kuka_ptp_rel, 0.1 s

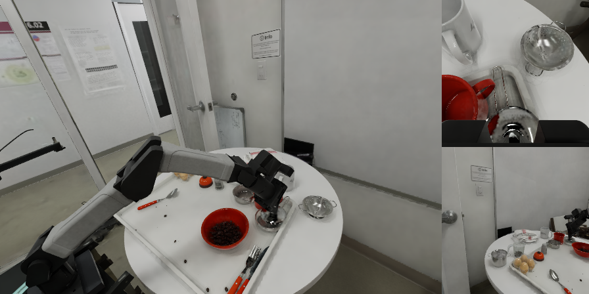R joints -25 153 124 -23 -6 -9, 558 -250 67, 59 -16 -79, -24 -97 1, 13. Camera 135 -518 575, 59 68 -44, 69 -70 -15

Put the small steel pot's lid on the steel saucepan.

PTP_REL {A1 0.01, A2 0.05, A3 0.19, A4 -0.09, A5 0.04, A6 0.06}
GRIP(0.0)
